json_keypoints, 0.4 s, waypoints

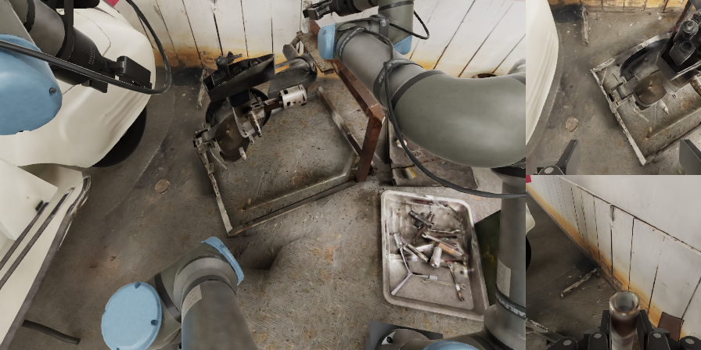R 869 36 480, 48 71 -51, 83 -56 0, 27. L 372 346 603, 46 -1 -89, 3 -100 2, 88. Camera 33 4 944, 48 14 -87, 17 -98 -7
{"right": {"points": [811.1, -50.0, 541.1, 849.5, 48.7, 480.0, 888.1, 22.7, 480.0]}, "left": {"points": [316.9, 347.5, 709.3, 373.6, 292.7, 604.1, 370.5, 400.2, 601.5]}}

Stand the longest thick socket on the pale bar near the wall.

{"right": {"points": [810.2, -51.0, 535.0, 859.4, 40.3, 473.8, 876.3, 29.0, 473.8]}}
